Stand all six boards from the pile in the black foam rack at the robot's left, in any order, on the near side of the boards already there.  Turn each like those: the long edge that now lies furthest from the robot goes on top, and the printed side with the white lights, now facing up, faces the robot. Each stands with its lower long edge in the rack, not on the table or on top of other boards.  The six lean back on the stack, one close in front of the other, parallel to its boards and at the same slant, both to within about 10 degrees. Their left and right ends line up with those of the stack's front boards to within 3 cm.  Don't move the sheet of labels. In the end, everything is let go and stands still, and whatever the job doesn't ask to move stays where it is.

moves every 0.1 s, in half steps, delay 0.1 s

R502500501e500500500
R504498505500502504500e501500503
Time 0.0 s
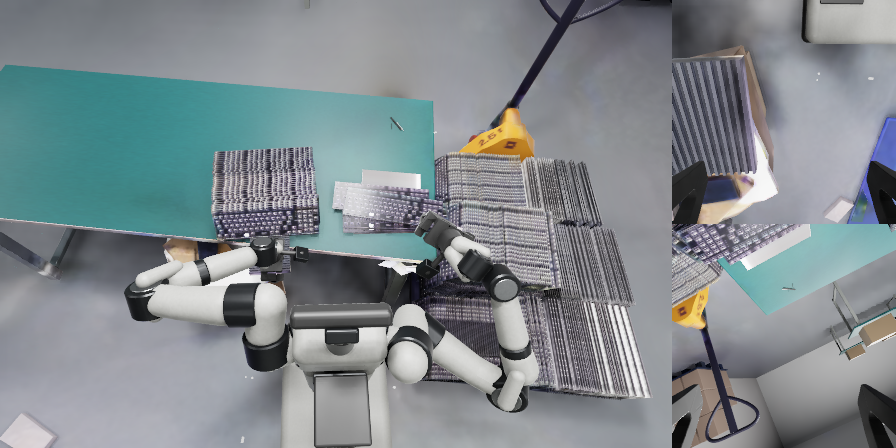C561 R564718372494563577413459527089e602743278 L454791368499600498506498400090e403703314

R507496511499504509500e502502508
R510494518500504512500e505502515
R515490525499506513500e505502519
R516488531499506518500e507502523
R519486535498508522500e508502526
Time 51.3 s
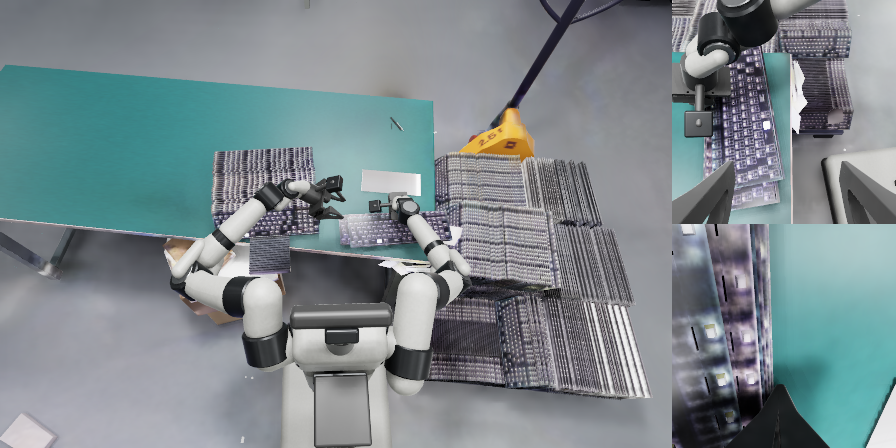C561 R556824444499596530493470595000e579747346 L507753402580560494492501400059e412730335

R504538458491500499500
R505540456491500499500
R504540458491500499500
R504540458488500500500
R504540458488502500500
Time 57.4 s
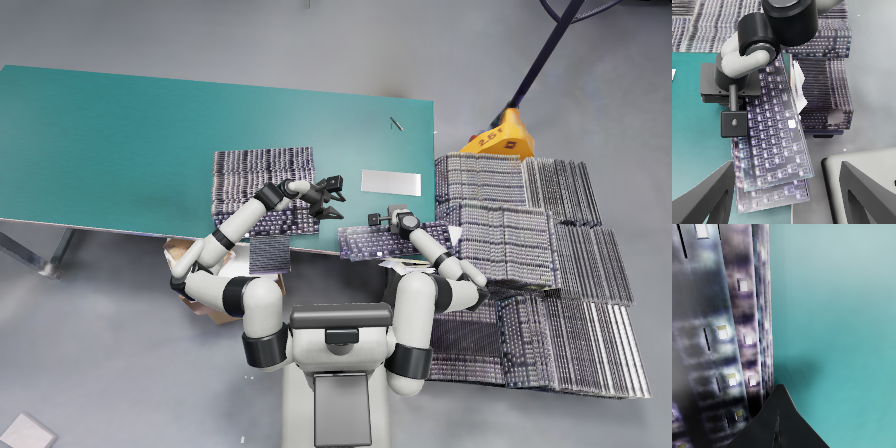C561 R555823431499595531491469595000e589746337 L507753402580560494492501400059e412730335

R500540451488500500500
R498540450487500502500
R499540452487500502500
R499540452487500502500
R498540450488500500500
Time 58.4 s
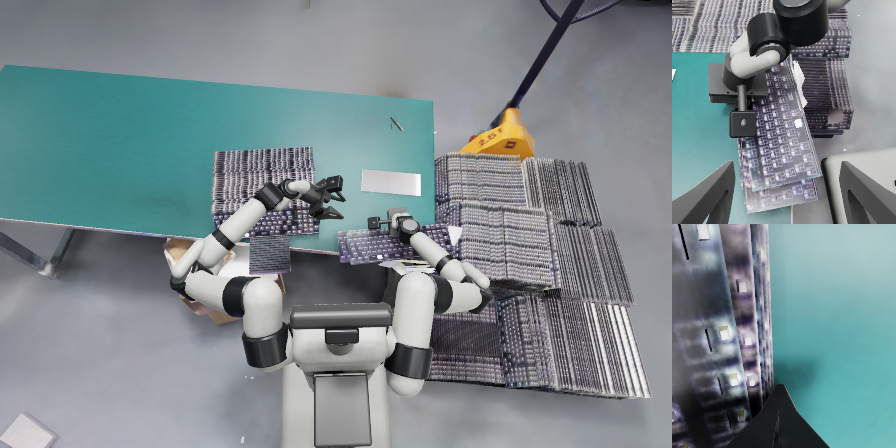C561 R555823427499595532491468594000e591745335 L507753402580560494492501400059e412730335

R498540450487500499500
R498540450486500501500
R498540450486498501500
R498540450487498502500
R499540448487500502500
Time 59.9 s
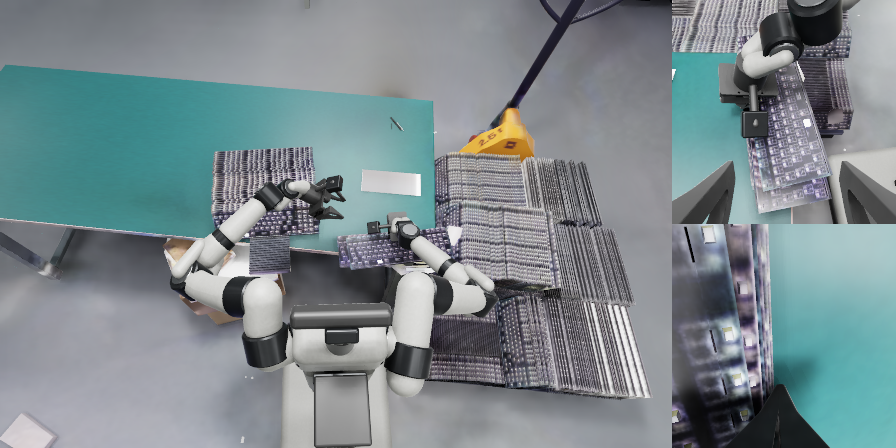C561 R555823423499595532490468594000e594745333 L507753402580560494492501400059e412730335

R502502497
R502502497
hold
hold
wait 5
R499506495496500500500
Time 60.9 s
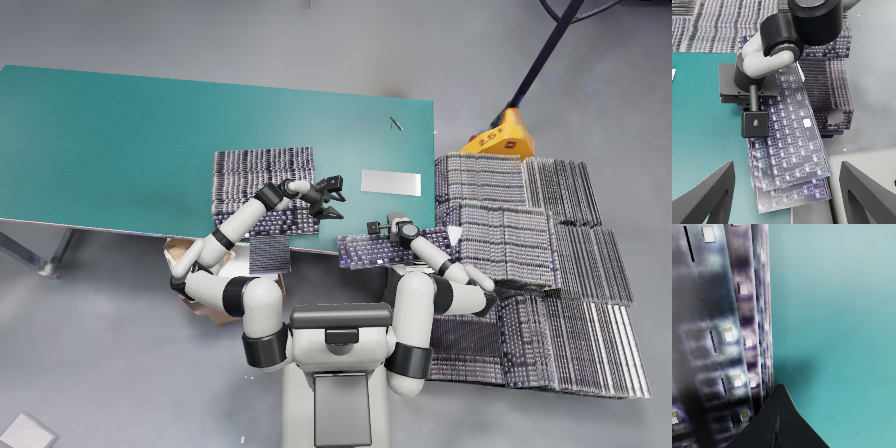C561 R555823423499595532490468594000e594745333 L507753402580560494492501400059e412730335

R498508492
R498514487490500501500
R498520480487500502500
R498526476485500502500
R497530470484500504500
R498532468485500502500
R497532466485500502500
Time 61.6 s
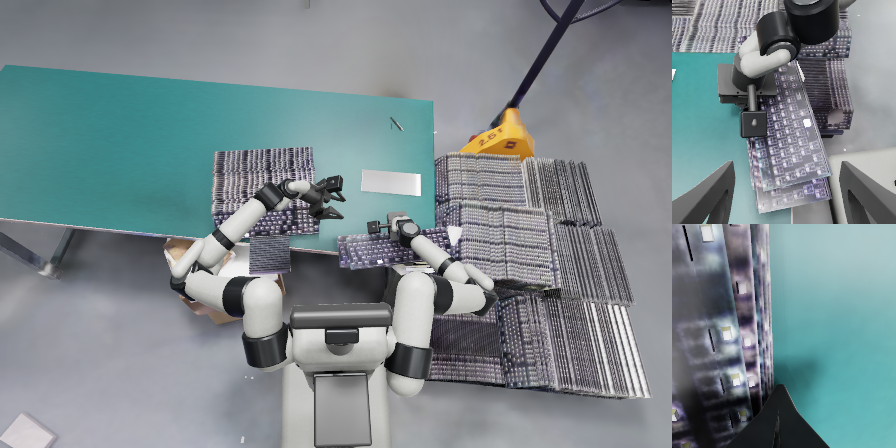C561 R555823423499596529490471595000e593744333 L507753402580560494492501400059e412730335

R497532463486500501500
R496532460487500502500
R496530460487500502500
R496530460487500502500
R496532460487500502500
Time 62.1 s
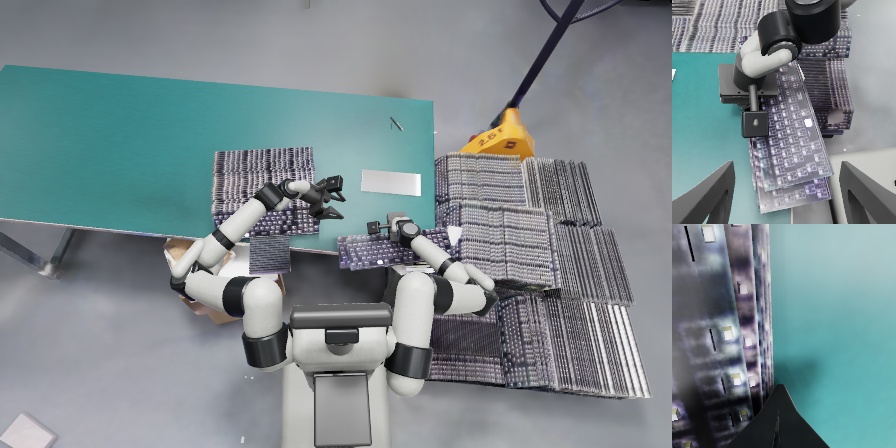C561 R555823422499596529489471595000e593744333 L507753402580560494492501400059e412730335

R496532460487500502500
R496532460487500502500
R496530460487500502500
R496530460487500502500
R496530460487500502500
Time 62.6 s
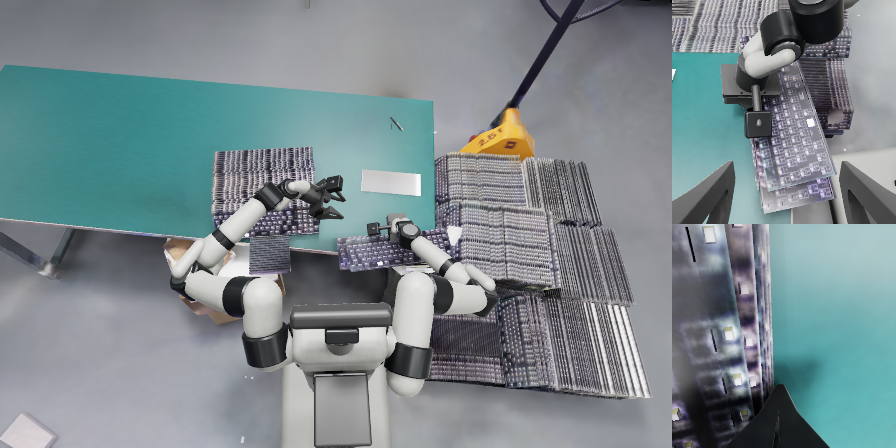C561 R554823421499596529489471595000e594744333 L507753402580560494492501400059e412730335

R497520470487502502500
R497508477487502502500
R496490488487500502500
R497470501492500502500
R499438506
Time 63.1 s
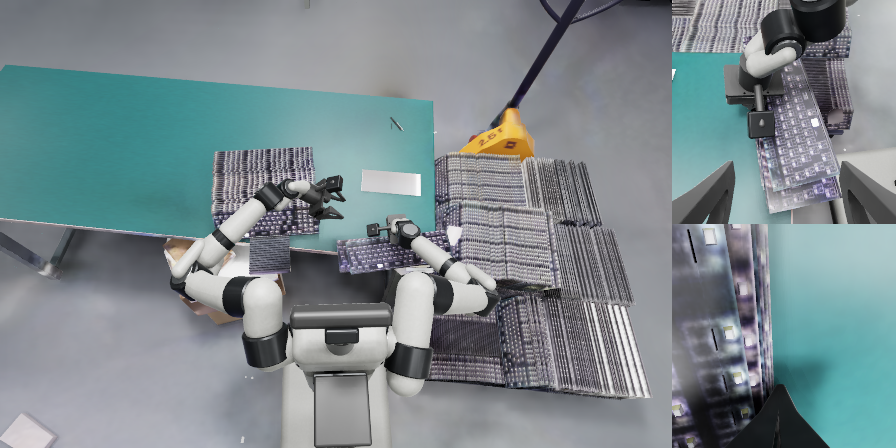C561 R554823418499597523489477597000e595742333 L507753402580560494492501400059e412730335

R500410512
R502410515
R508422521508500498500
R506450520507502500500
R505468522507502500500
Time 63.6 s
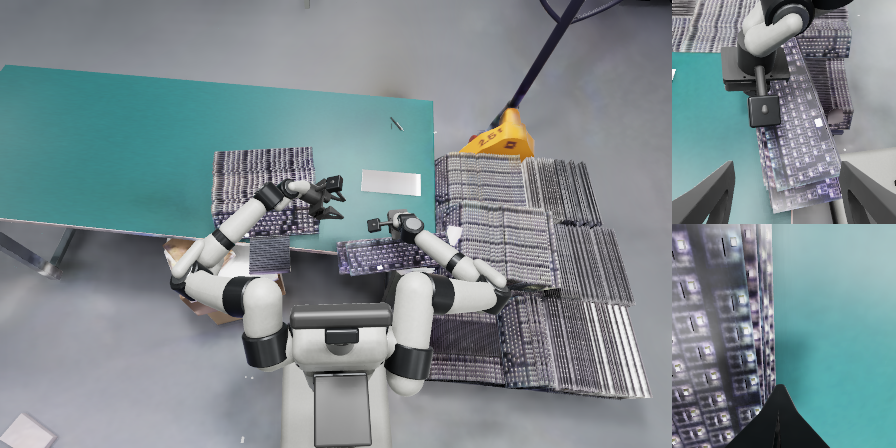C561 R553811415498598520489480597000e598735332 L507753402580560494492501400059e412730335

R503476523507502500500
R503476523507500500500
R503474523507500500500
R503476523507500500500
R501482517
R500486512
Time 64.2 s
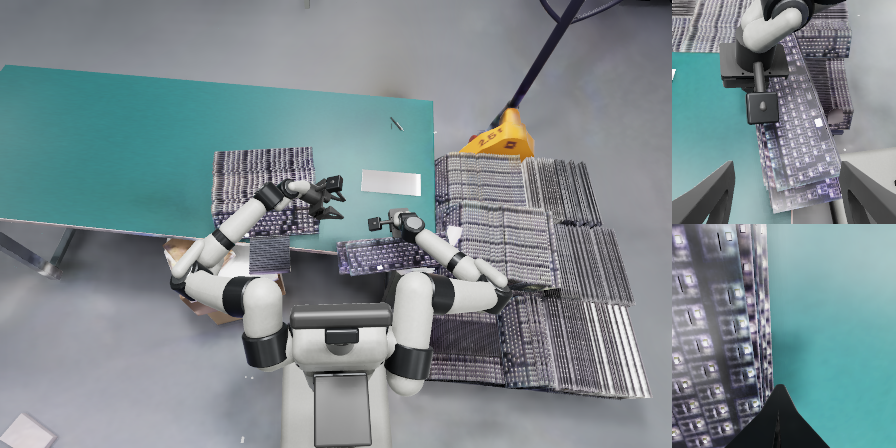C561 R554810416498598520490480597000e598735332 L507753402580560494492501400059e412730335

R500492507
R500496504
hold
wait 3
R497502493493502508500
R495504485486504515500
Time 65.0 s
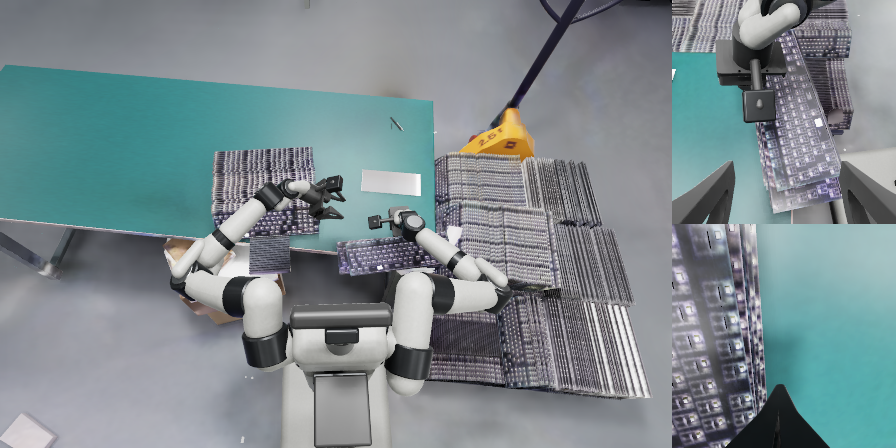C561 R554808417497598521490479597000e599734332 L507753402580560494492501400059e412730335

R491506469476506528500
R490510454467506536500
R486508447463508545500
R480500448464510551500
R477488446468510556500
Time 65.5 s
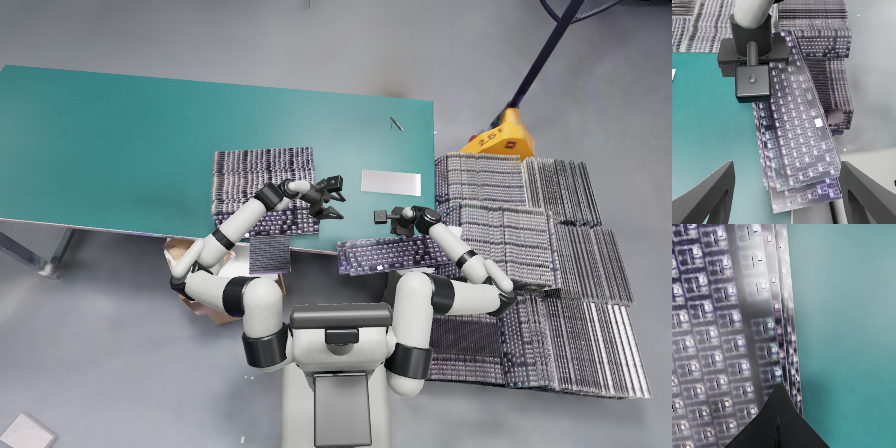C561 R550807412472596504498496600000e600734330 L507753402580560494492501400059e412730335

R475482445469512558500
R481480446473514561500
R485480448475514560500
R491482445478516559500
R496482446479520558500
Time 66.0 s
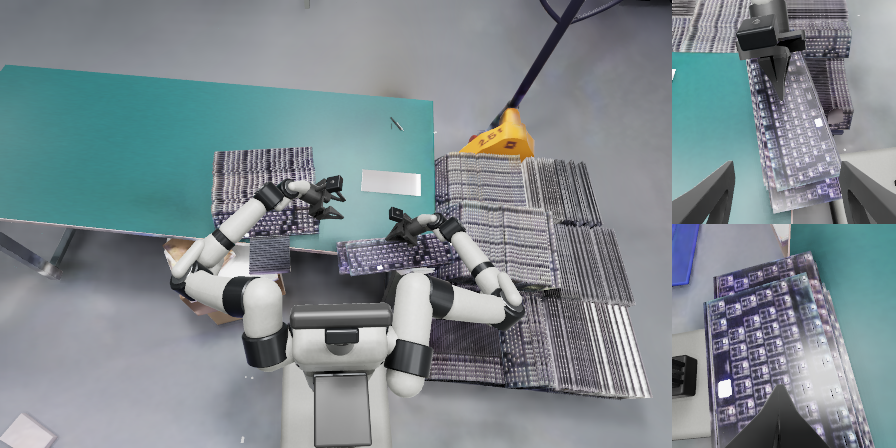C561 R543798400422562490504521598000e605736322 L507753402580560494492501400059e412730335

R502490443479524558500
R503498441478526555500
R503510434477530554500
R501514433475534553500
R495520431473536549500
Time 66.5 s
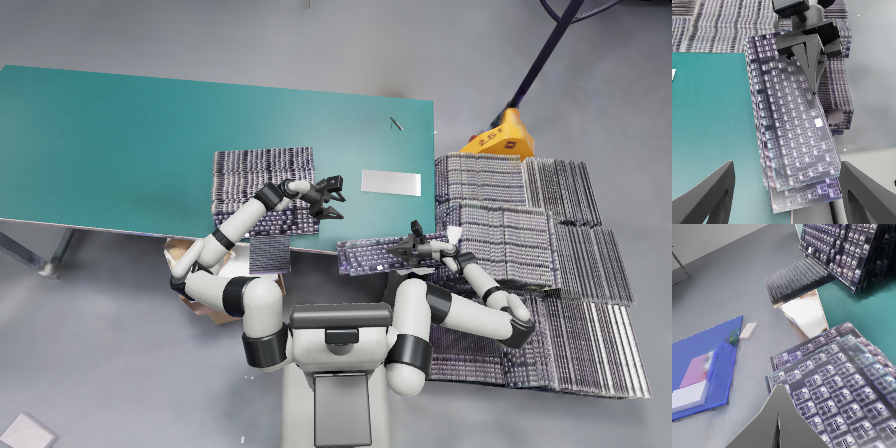C561 R542794387401514504510541591000e609737311 L507753402580560494492501400059e412730335

R493528435470536545500
R495528443468538541500
R496526453469540540500
R500526465469540535514
R505528473469542532507
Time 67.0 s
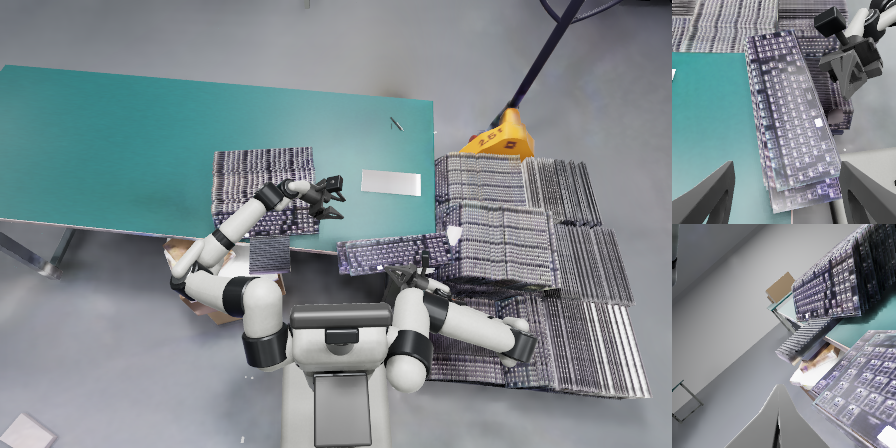C561 R541798374410481538517567573001e609739303 L507753402580560494492501400059e412730335

R510528483469542528513
R514528488470540526507
R519528495474538524516
R523526500474540524512
R524526503474538524515
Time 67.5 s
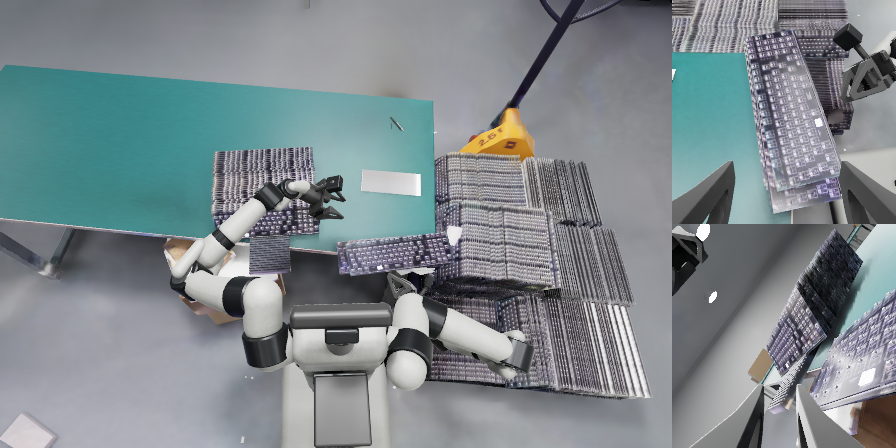C561 R546805372435477572520586547021e608743297 L507753402580560494492501400059e412730335

R523528505475536522510
R525528508479534520513
R525526508480532521509
R524526510479530523511
R522526511479530523508
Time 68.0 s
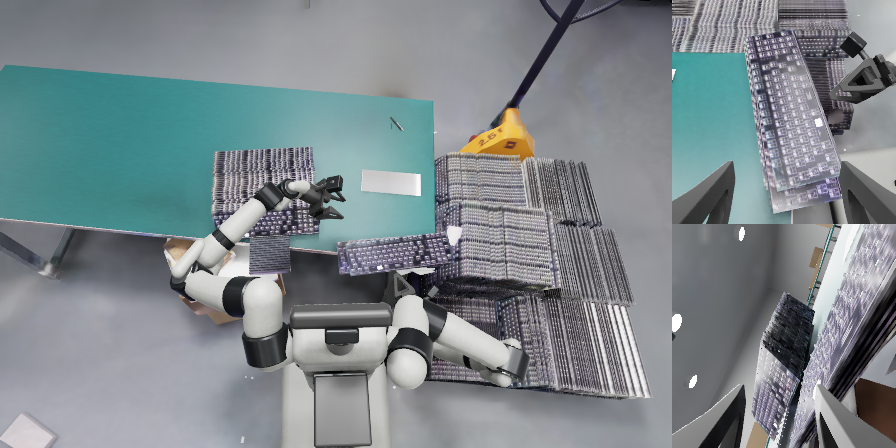C561 R553811375463483591514596524041e606747293 L507753402580560494492501400059e412730335

R519524511482528522507e486526473
R516524512482528522500e484528469
R512522507487520518500
R503516502489514514500
R502508501493508508500
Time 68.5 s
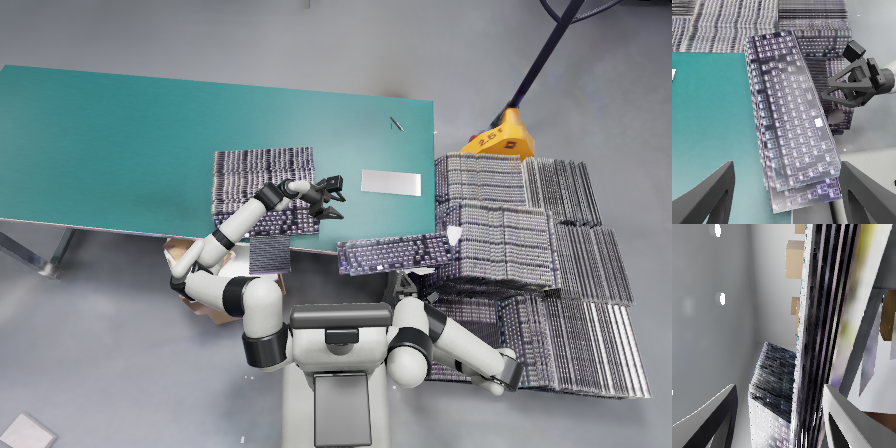C561 R558816378485492599502600509048e604751289 L507753402580560494492501400059e412730335

R497504498
R498506496
R499506495
R499504495
R499504497
R499504497
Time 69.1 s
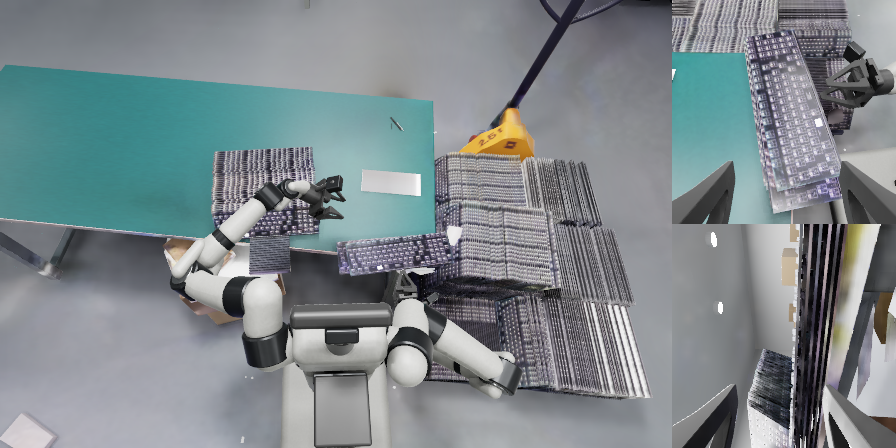C561 R558816379488493599500600507048e603752287 L507753402580560494492501400059e412730335

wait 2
R499506506
R498512511496500500500
R497520520491502499500
R496516533492502498500e479528488
R494510536e475532483
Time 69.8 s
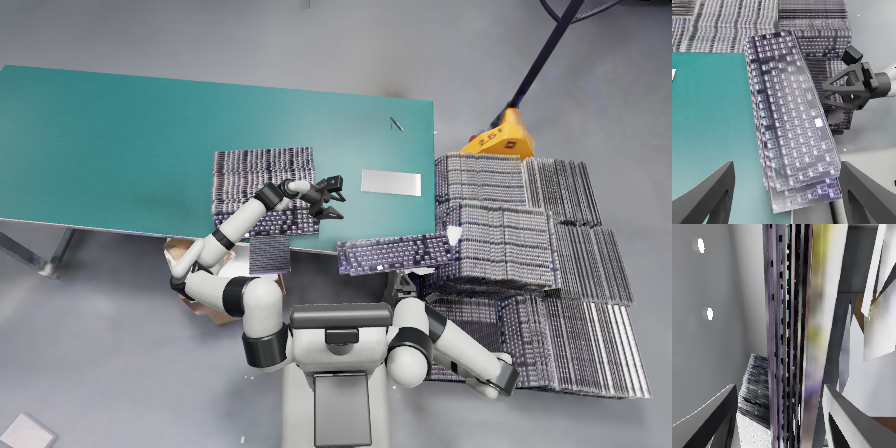C561 R558820380490498599499600502048e602754287 L507753402580560494492501400059e412730335

R496502530
R494504525
R495498527
R496492533e478526486
R494496529e472530481
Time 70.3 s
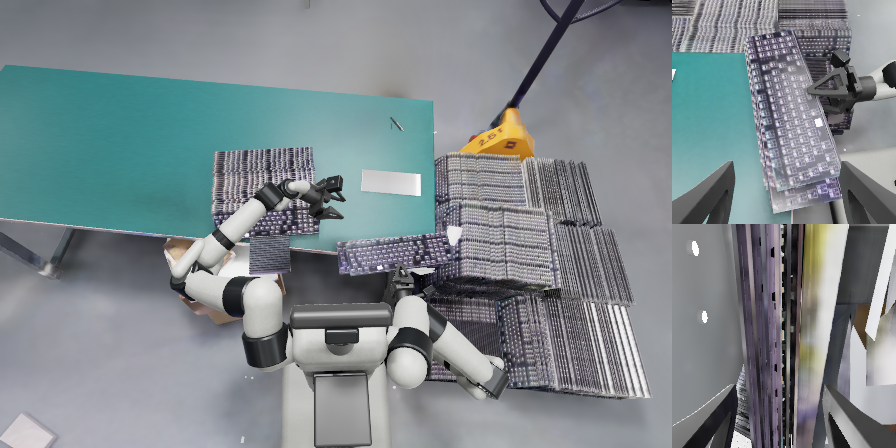C561 R557821388490500599500600500048e598760286 L507753402580560494492501400059e412730335

R499502518
R495506509
R499500506498498499460
R497496505501498498460e492508490
R498496503501498498465e492508490
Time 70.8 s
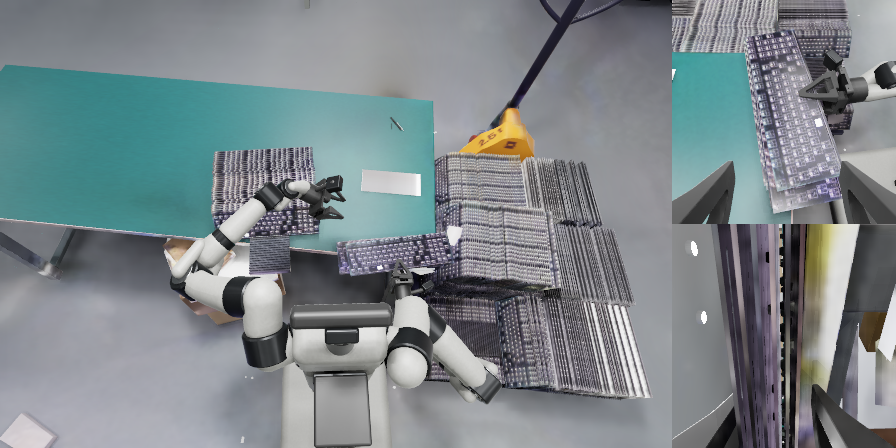C561 R557821392490500600500600500030e594764284 L507753402580560494492501400059e412730335

R498500499500500500475
R498502499500500500475
R498502499500500500475
hold
hold
hold
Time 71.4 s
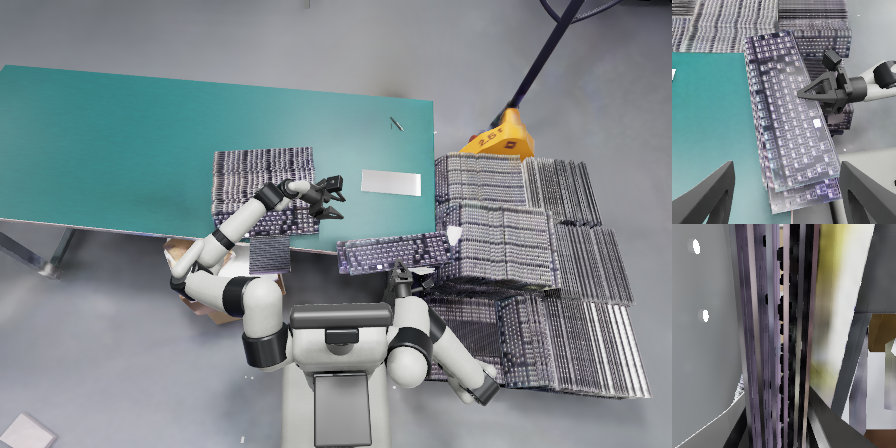C561 R556821393490500600500600500026e593765283 L507753402580560494492501400059e413729335

hold
R498492499503498499490 L499500502497498505500
R498482499504498500490 L499500502493496508500
R496468500511498502490 L502496501487496513500
R492452502518498504490e492506479 L502498501484494518500
R476442504529494506490e479516480 L503494502483494520500
R459430510539490509490 L503490502483494520500
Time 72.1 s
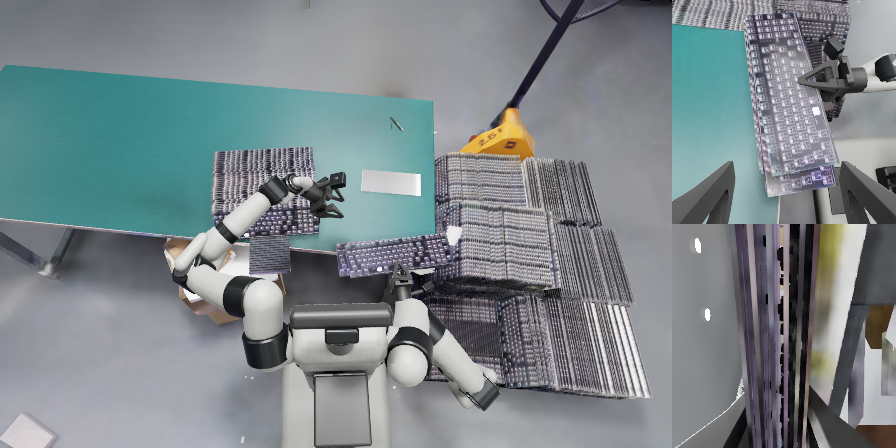C561 R556820390489499599499600501026e593765280 L506753403574566493497492400059e414726338

R448422515545488511490 L503492502480494521500
R452424518545490511490 L504492500483494520500
R454424519545490511490 L503492502483494520500
R450422517547488512490 L502492501482494522500
R451422515547488512490 L502492504482492522500
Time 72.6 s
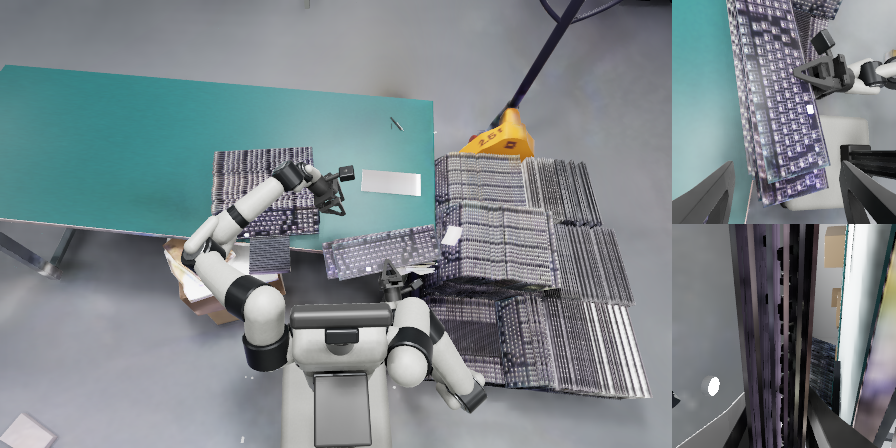C561 R544811389481471594488596527026e586771280 L506752403561578484508475404059e422716346

R454424514544488513490 L505490503483494520500
R454424514544490513490 L504492500483494520500
R453424511546490514490 L503492502483492520500
R452424510545488515490 L503490502483494520500
R453426509545488515490 L503492502483494520500
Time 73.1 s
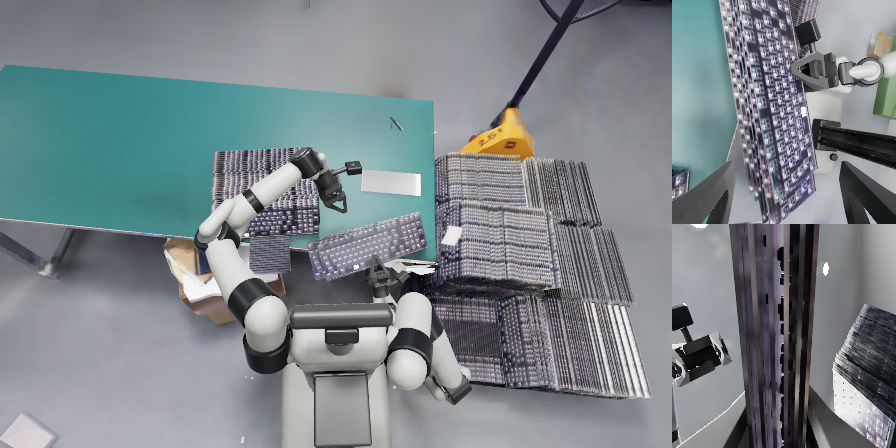C561 R531802389476445580476583550026e579776285 L506751404547584475520462410059e433705351

R454426510546490514490 L504492500483492520500
R455428508543490514490 L506490501483492520500e567434506
R454428507543488514490 L506490501483494520500e576430502
R455428505545488515490 L507484504485494521500
R465438504537492513490 L510484503486496519500
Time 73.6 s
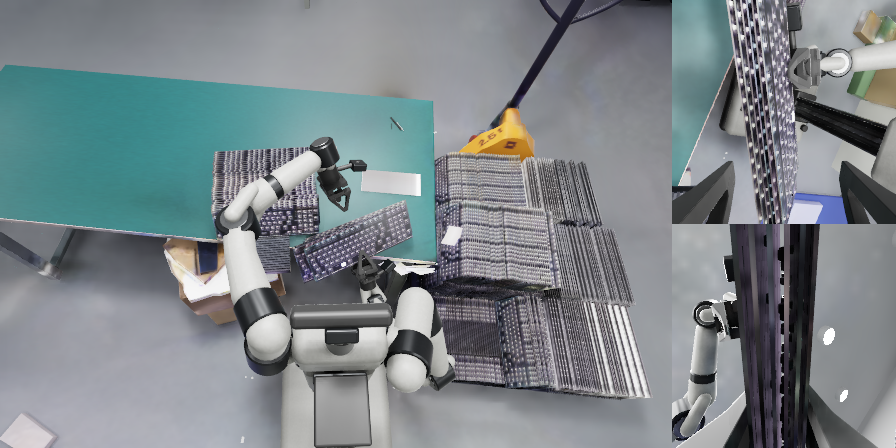C561 R519793390475423559463564568026e571781293 L506751405534587464535453419059e448692354

R476446504528496512490e466512521 L510494499486496519500
R491462504518498509490e475510506 L509506496490498513500
R501470503513500506490 L512510496495500504500
R504474500510500503490 L510520492
R504474500510500503490 L501530494e513498498
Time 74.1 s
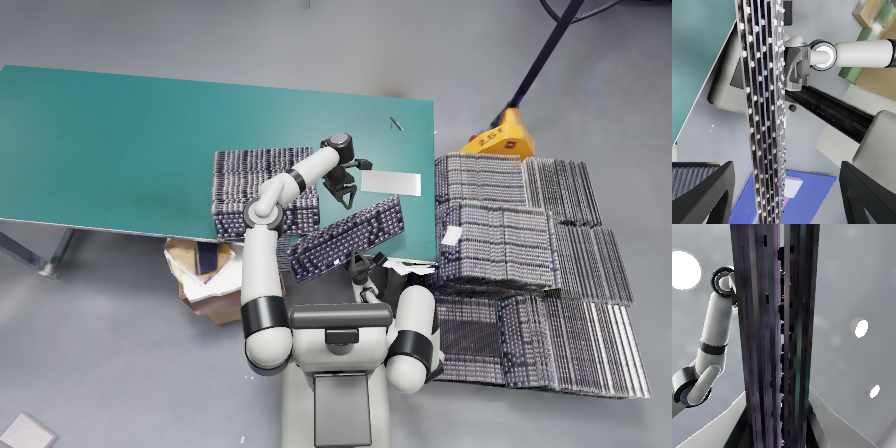C561 R514788390476416549457554572026e565783297 L508751405525587458542451424059e461687354

R504474500510500503490 L501536494e514498497
R504474500510500503490 L500528500
R503478502508500502490e489504495 L506514501
R503486502e485506493 L504516498
R500494500 L505512496
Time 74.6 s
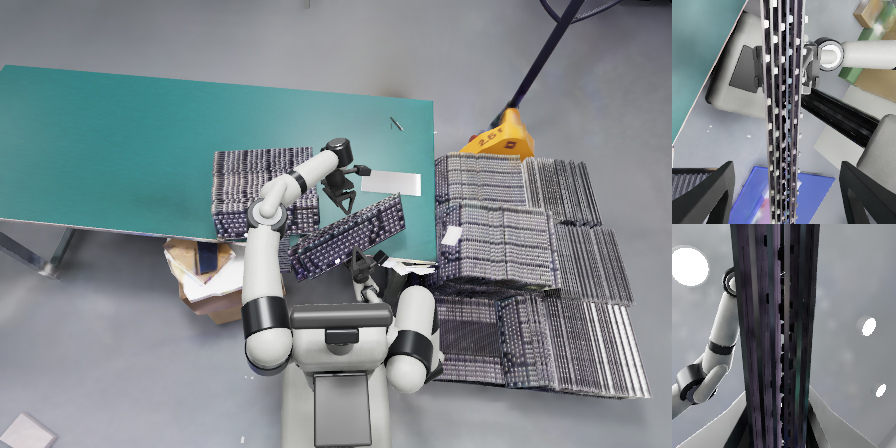C561 R515785390477414545457551575026e565783297 L507757404525587457543451425059e463687354

R496500500 L504506498e505498499
Le508496498
hold
hold
hold
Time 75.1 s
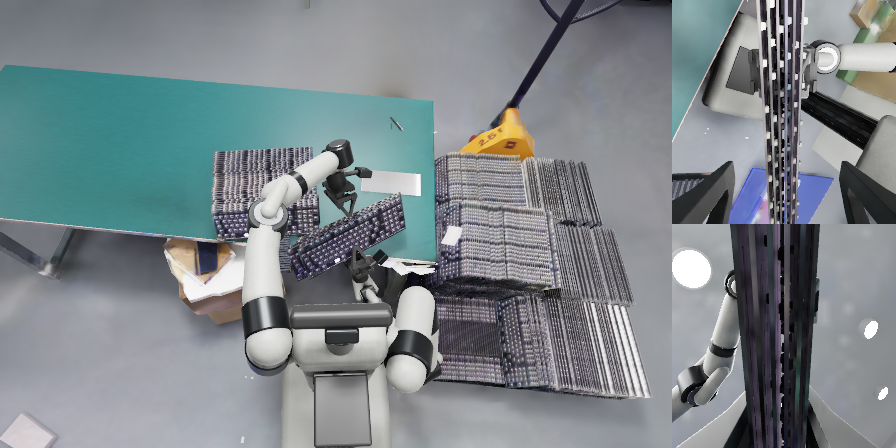C561 R515785390478414546457551574026e564784296 L508758403526586456542449425059e463687354

hold
hold
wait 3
L502508497
L502516492
L506530483497500501500
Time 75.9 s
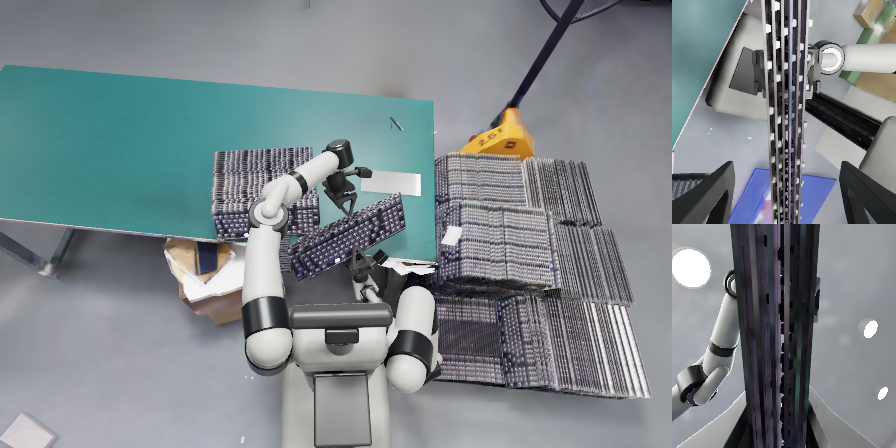C561 R515785390477414546457551574026e563784296 L508759403525587458542451424059e463688354

L507542474496500502500
L507544474
L506542475495498501500e497516505
L504536479e501512503
L505530484
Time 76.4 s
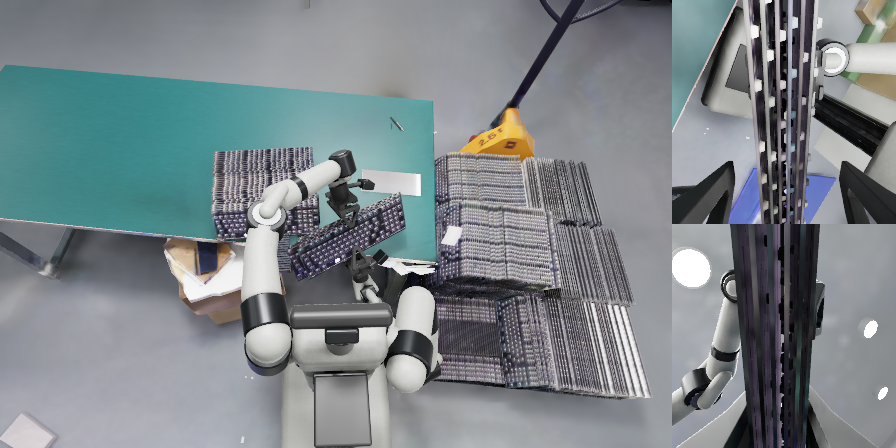C561 R515785390477414546457551574026e563784296 L510768398524587456543450425059e462691355

L509520489
L507514488
L504506493498500499460
L503502495498500499460
L502502497498500499460
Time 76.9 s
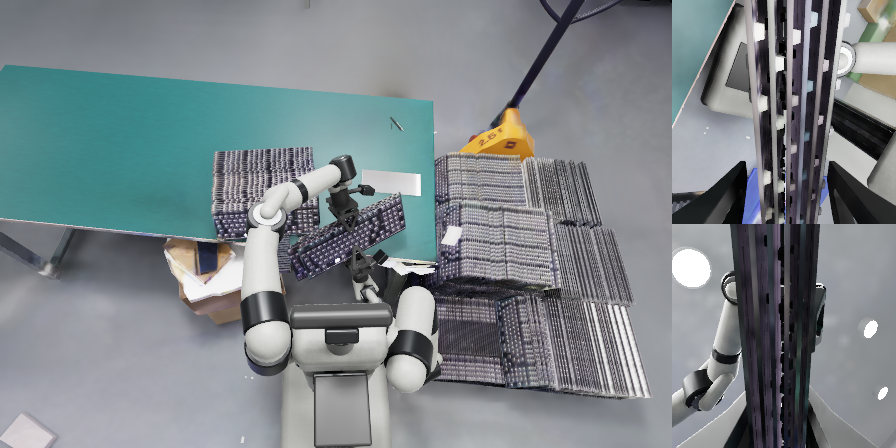C561 R515785390477414546457551574026e563784296 L511772397523587456543450425036e461693355

L502502497500500500475
L499502497500500500475
L501502498500500500475
hold
hold
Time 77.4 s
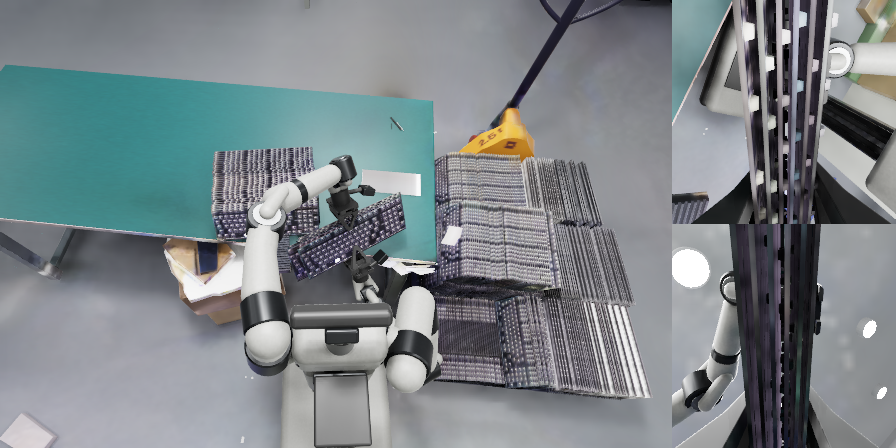C561 R515785390477414546457551574026e563784296 L511772396523587456543450425026e461693356

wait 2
R500498500502500501520
R500498500502500501520
R500498500502500501518
R498518499493500496500 L499492502
R499524497493500496500 L502488504
R499520497493500496500 L503490502
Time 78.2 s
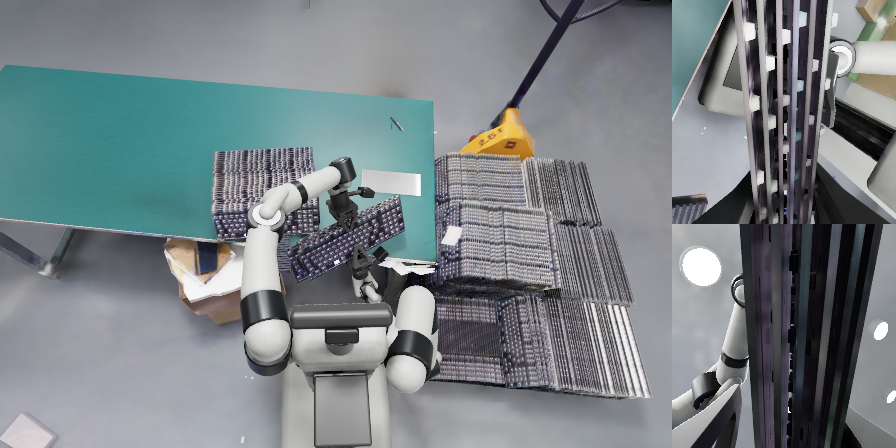C561 R515782391479412542456547577044e563784297 L510774396523587455543450425026e461694356

R498514499 L503492502
R503520495 L503494499
R507526488 L503496499
R514542478 L504496498
R518552471
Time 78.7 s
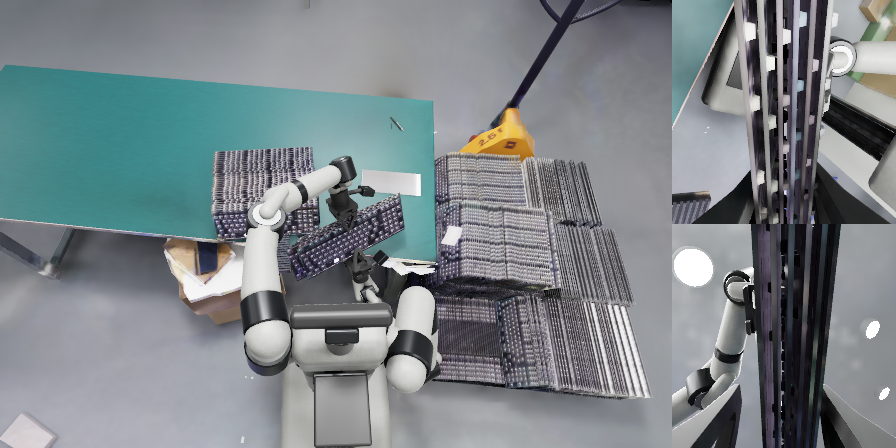C561 R515787389478413545457550575044e563784296 L510773396523587456543451424026e461693356

R536542475491502495500e508500467 L481502500500502500490
R552522480485504491500e527492448 L461504507500506500490
R566510484478504486500 L421510515504514500490
R572510485474502484500 L394516517506518501490
R576508483473502483500 L379514518505518503490
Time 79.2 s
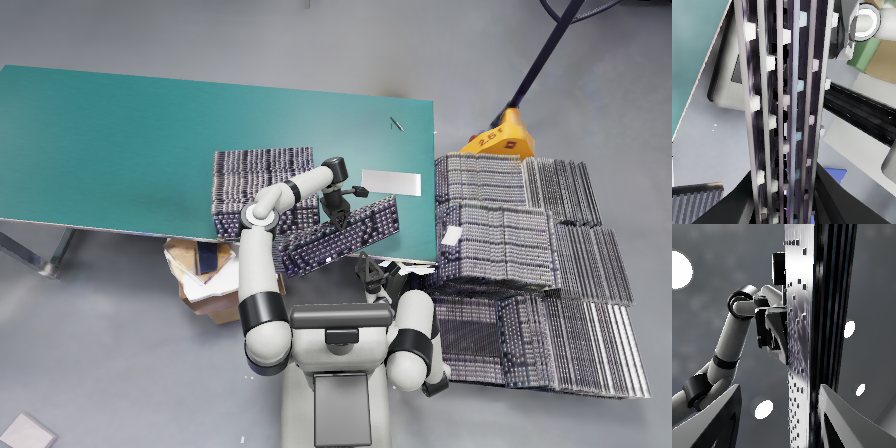C561 R527793384473420554463561570044e569781288 L502774397520587455537451421026e456692354

R576506483473504483500 L381514519505518503490
R556506485477502488500 L389512517506518501490
R538508488484500492500 L394512513504518500490
R518504494492500498500 L391514513505520503490
R505502499 L386514515505520503490
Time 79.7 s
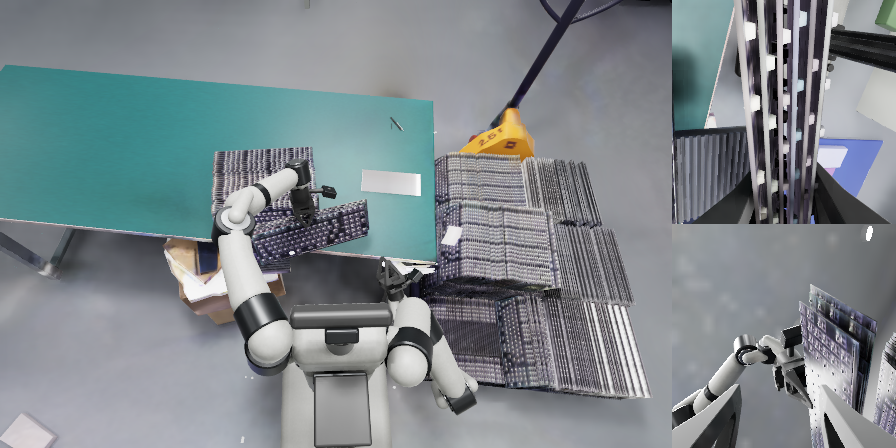C561 R541794382466434568472576559044e582774278 L475777402512590457523456413026e444690350

L392518516503516502490
L398524518503512502490
L418534516501508503490
L436538513497506501490
Re512494507 L447538517497506501490
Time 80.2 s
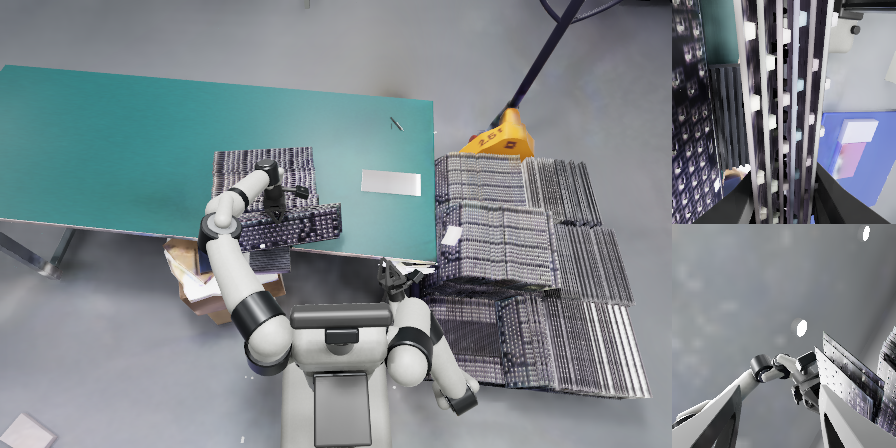C561 R541795382466435568472576559044e582773278 L452781407507591460513460409026e437693348

Re514492508 L452538522497506501490
L454538521497506501490
R503496502 L457538516496506500490
L473536509493504500490
L488532509493502500490
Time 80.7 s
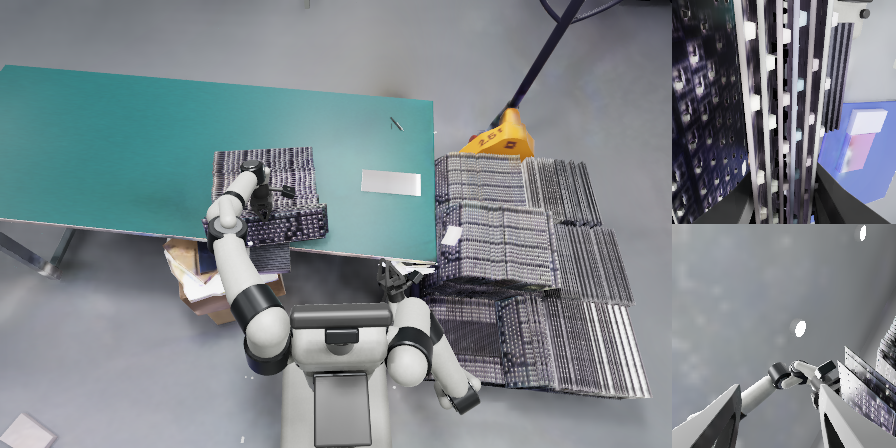C561 R541795381466436569471577557044e583773278 L441788412506591459510459409026e438701351

L502530508493502500490
L503528507493504500490
Re513492510 L499526502495504501490
Re513492510 L498524499e533518511
L498516496e526510507
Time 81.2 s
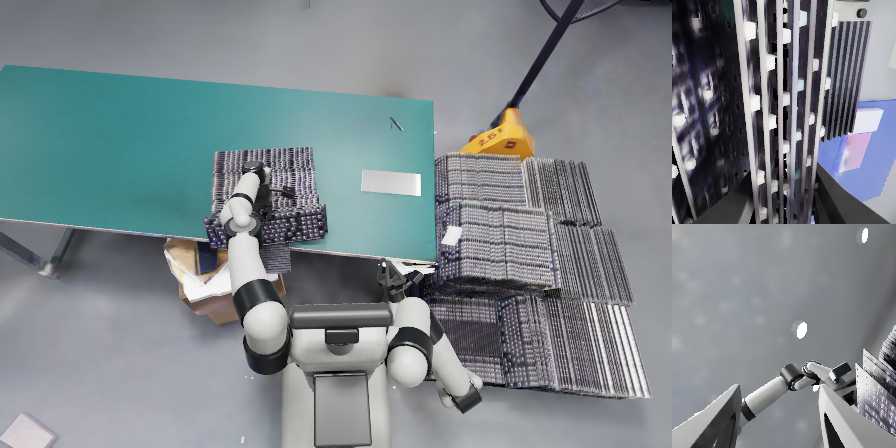C561 R541795381467435569471576558044e584772279 L441795415506589455509455411026e446708356

L495512497
L493512496
L491512495
L494512494
L496512495
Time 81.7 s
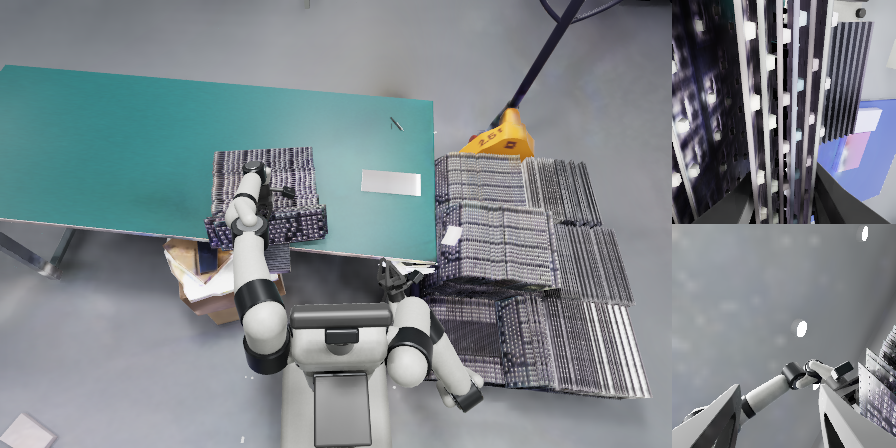C561 R541795381466435568471576558044e585772279 L441795416506589455509454411026e450709357

L493512496
L496510495
L493508496
L497508498
L497506498
L497506498
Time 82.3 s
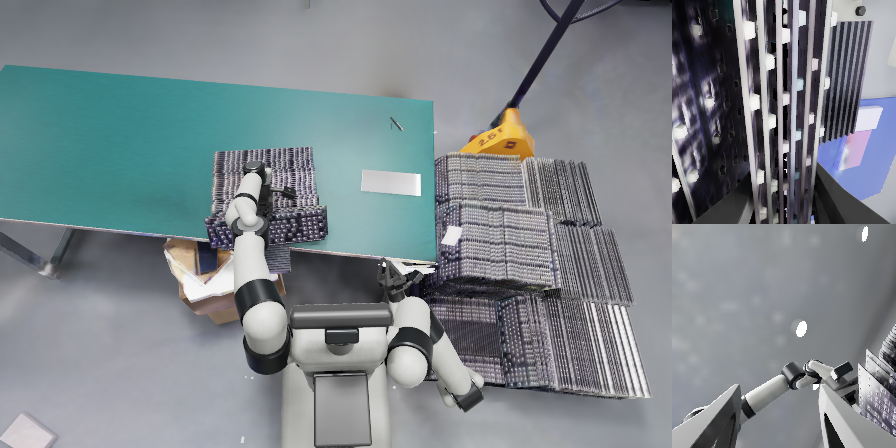C561 R541795381466435568471576558044e585771280 L441795415505589455508454411026e450709357

L497506498
L495504497
L495504497
L494504499
L494504499
L494504499
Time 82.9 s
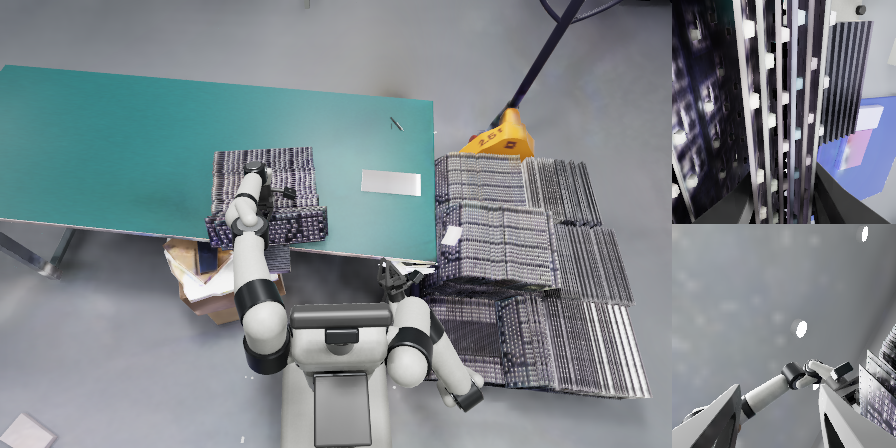C561 R541795381466435568471576558044e585771280 L441796415505589455508454411026e450709357

L494504499
L494504499
L492498498
L491492499
L488494497
L483496497
L485498498
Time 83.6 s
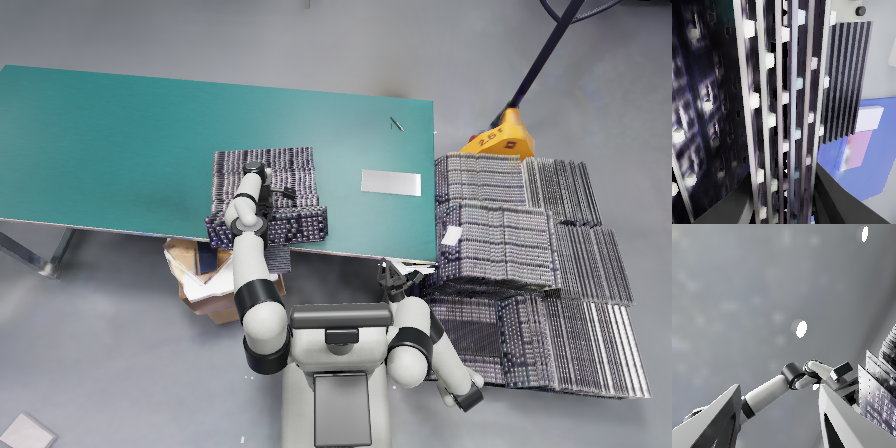C561 R541795381466435568471576558044e585771280 L441795415506589455507454411026e449709357

L487502499
L487502499
L488502497
L486500496
L486500496
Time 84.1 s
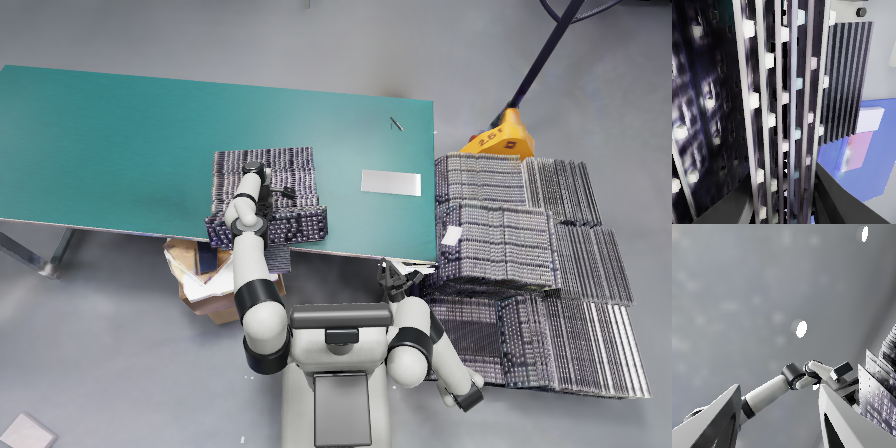C561 R541795381466435568471576558044e585771280 L441795415506589455507455411026e449709357

L488500497
L488500497
L486500496
L486500496
L488500497
L488500497
L486500496
L486500496
L486500496
L487492499
L486484501
L487480502
L486478503
L487480502
L489482503
L502486504
L507490504
L510494503
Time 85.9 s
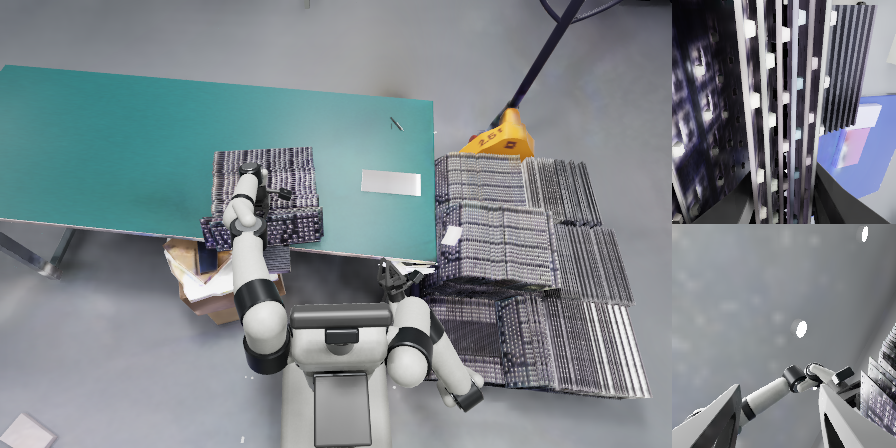C561 R541795381466435568471576558044e585771280 L437796415505589454509454412026e449709357

L508498502
L508500502
L508500502
L508500502
L510500503
L510500503
L510500503
L508500502
L508500502
L508500502
L508500502
L506500501
L506500501
L503500502
L503500502
L506500501
L503498502
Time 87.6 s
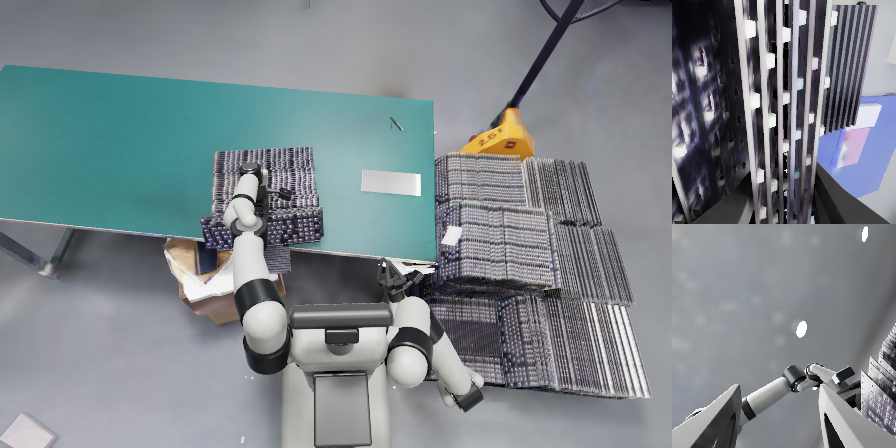C561 R541795381466435568471576558044e585771280 L437796415504589454510454412026e449710357

L503498502
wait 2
L503494502
L502488504
L507484504
L509482505
L507484504
L501484503
L496484502
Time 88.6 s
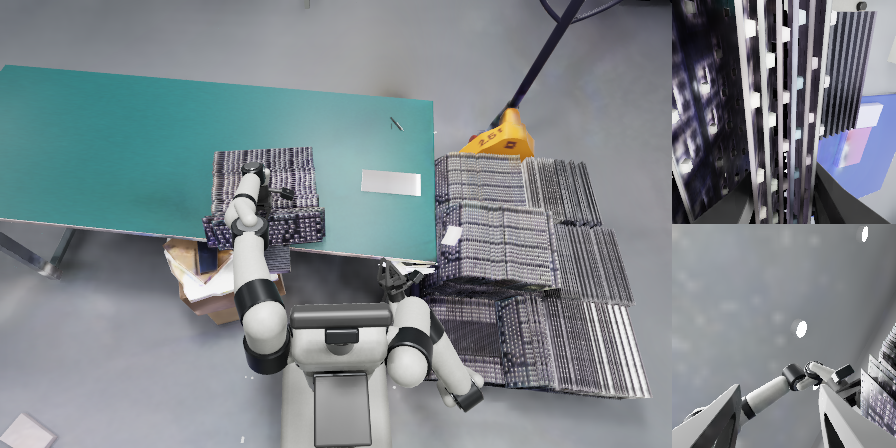C561 R541795381466435568471576558044e585771280 L439796415504589455508454411026e449709357

L496484502
L496484502
L496484502
L496486502
L495486501
L491490499
L492494498
